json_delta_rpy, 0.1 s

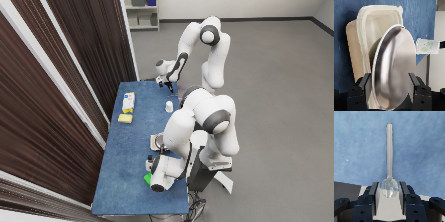R 299 -351 79, -29 -10 -95, 32 -95 0, 24. L 330 242 96, 1 -88 -48, 1 -48 88, 43. Camera 265 714 1116, 5 -62 -78, -100 -7 -1

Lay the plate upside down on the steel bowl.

{"left": {"position": {"x": -0.6, "y": -5.6, "z": 0.6}, "rotation": {"roll": 4.5, "pitch": 0.2, "yaw": 0.0}, "grip": 0.63}}
